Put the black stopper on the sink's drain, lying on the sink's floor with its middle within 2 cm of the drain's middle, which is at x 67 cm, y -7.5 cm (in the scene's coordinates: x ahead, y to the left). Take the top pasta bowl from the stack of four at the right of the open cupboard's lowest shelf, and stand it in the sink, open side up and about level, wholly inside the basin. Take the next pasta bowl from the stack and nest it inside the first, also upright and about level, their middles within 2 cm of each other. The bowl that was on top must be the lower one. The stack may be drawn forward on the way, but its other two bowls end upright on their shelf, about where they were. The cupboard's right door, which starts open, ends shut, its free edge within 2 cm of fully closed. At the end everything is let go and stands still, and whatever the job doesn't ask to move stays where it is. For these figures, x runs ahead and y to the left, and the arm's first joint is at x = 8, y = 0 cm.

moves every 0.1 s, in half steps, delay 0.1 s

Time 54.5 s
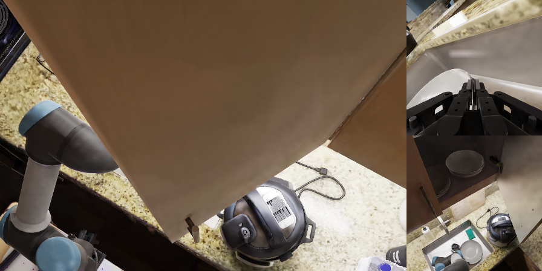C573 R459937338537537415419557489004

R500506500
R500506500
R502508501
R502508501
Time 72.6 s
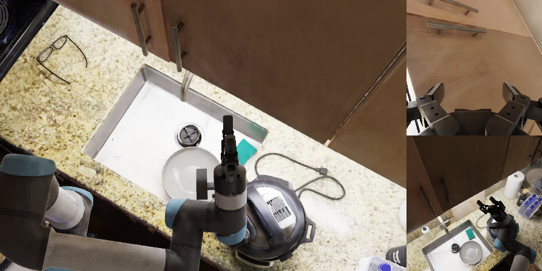C573 R509759333496428569501431428085

hold
hold
hold
hold
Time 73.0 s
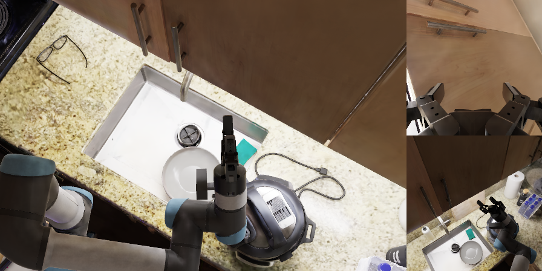C573 R509759333496428569501431428085

done
